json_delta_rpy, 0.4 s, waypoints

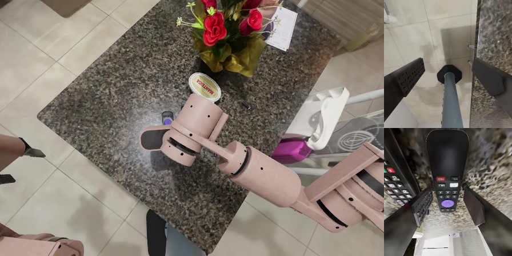R 515 27 28, 34 4 -94, 0 100 4, 52. L 434 412 94, 2 1 -100, 65 -76 1, 82. Camera 378 28 625, 22 -13 -97, -11 -99 11

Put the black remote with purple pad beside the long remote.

{"right": {"position": {"x": 1.0, "y": -0.4, "z": 22.8}, "rotation": {"roll": 0.0, "pitch": -0.1, "yaw": 0.0}, "grip": 1.00}, "left": {"position": {"x": -1.7, "y": -2.0, "z": -1.0}}}
